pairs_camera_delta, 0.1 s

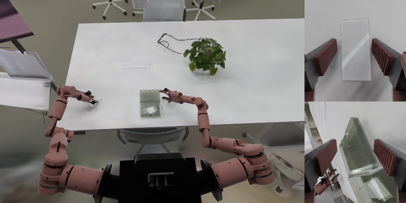R 74 -54 1379, -67 -17 72, 37 77 52, 57. L -446 -15 1401, 33 15 93, 70 63 -34, 53. Camera 1236, 1 -50 -87

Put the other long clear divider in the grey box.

R: grip=+1 | L: position x=-2 y=+1 z=+1 rotation rx=-0.5 ry=-0.2 rz=+0.0 grip=+2
